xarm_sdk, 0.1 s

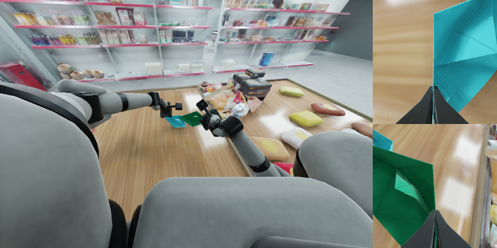R 509 -51 162, 80 23 -55, 49 -79 38, 1. L 616 162 77, 34 -21 -92, -94 -11 -33, 1. Base. Camera 66 59 563, 70 -2 -72, -1 -100 2
right.set_servo_cartesian([508.9, -50.6, 162.3, 145.7, -48.0, 58.6])
right.set_gripper_position(9)
left.set_servo_cartesian([615.8, 162.1, 76.6, -160.4, -13.4, -88.2])
left.set_gripper_position(10)
base.move(0.0, 0.0, 0.0)

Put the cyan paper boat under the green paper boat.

right.set_servo_cartesian([508.9, -49.1, 154.9, 145.9, -48.2, 58.6])
right.set_gripper_position(0)
left.set_servo_cartesian([628.1, 136.3, 73.5, -160.4, -13.6, -85.3])
left.set_gripper_position(9)
